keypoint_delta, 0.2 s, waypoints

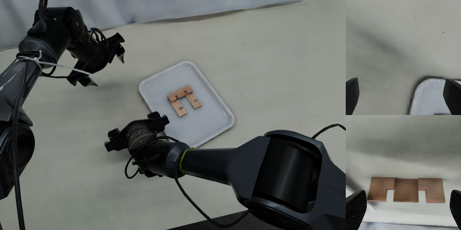R -105 623 262, -26 76 60, -90 3 -43, 86. L -177 547 392, 13 97 21, 73 -24 64, 85. Camera 653, 0 90 43, 100 0 0

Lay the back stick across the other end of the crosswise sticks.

R500500500496500498504500502 L500500500503499503497501497
